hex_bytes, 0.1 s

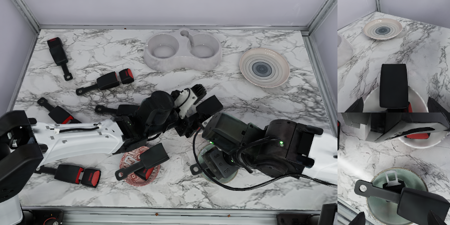R 123 581 166, -19 95 26, 81 0 59, 71. L 79 602 309, 78 40 47, 51 0 -86, 77. Camera 720, -1 90 44, 100 1 0

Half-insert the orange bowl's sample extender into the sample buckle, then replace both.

7FE7FC8008008008003EF8028168687F982D7FF2DD
